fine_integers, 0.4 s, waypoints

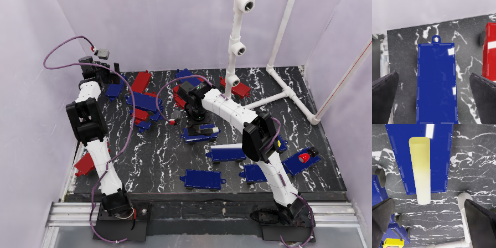R 352 -7 98, 9 5 -99, 98 16 10, 91. L 627 468 123, 89 -7 -45, -11 -99 -6, 92. Camera -175 15 939, 53 6 -84, 4 -100 -5
35152,-723,9834,20040,23678,1541,9108,62682,46794,12286,26623,-1940,16449,9172

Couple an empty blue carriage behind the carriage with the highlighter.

35026,264,9486,19940,23987,1648,9160,63701,47097,9242,26240,-1805,16602,9180
